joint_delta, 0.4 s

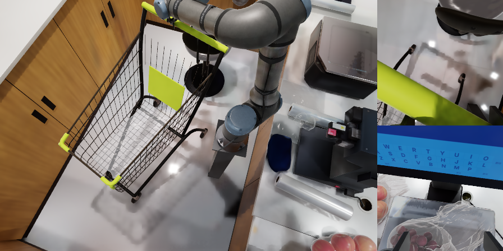R joints -71 -54 -112 -76 81 16, 380 -385 411, 48 1 -88, 1 -100 0, 87. L joints 51 -103 -98 -69 90 42, -352 789 165, 0 0 -100, 99 15 0, 88. Camera -113 -96 1048, -9 39 -92, 97 23 0

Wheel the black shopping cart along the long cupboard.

L522474536490503504500
